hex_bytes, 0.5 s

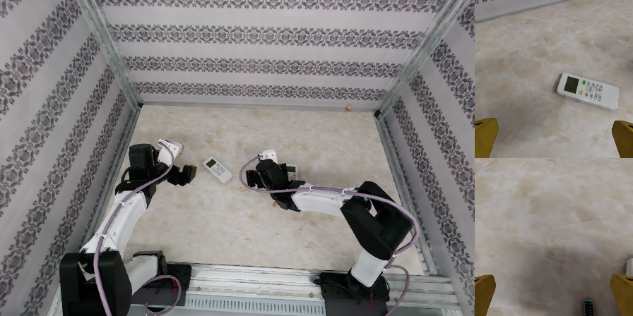R 94 801 452, -16 62 77, 98 -2 21, 92. L -197 716 436, 39 59 71, 88 -1 -47, 92. Camera 872, -1 85 53, 100 1 0

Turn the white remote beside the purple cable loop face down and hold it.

72FA3A734677841920000800800800800800800012
